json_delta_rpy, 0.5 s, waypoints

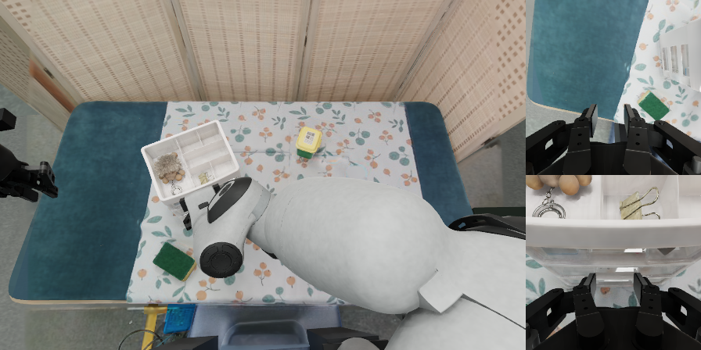R 417 116 146, 58 22 -78, 36 -93 1, 44. L 390 415 356, 0 0 -100, 17 -99 0, 32. Camera 151 -25 872, 43 -1 -90, -6 -100 -1

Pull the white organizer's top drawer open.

{"right": {"position": {"x": 20.0, "y": 6.0, "z": -3.2}, "rotation": {"roll": 0.2, "pitch": 0.6, "yaw": 0.2}}}
